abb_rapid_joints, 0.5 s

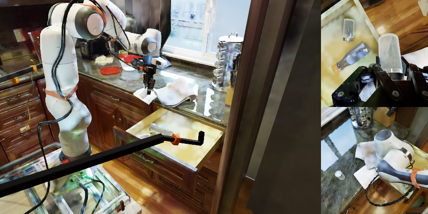R joints -1 4 13 -121 0 116 33, 495 106 80, -18 -1 -98, 36 93 -8, 43. Camera -223 -762 639, 59 62 -51, 73 -69 0
MoveAbsJ [-1.2,3.6,12.9,-121.0,0.2,115.5,32.8], vmax, fine, tool0;
g_MoveTo 42.5;

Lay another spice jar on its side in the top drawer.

MoveAbsJ [-11.8,11.0,4.0,-120.6,5.9,104.0,14.2], vmax, fine, tool0;
g_MoveTo 2.1;
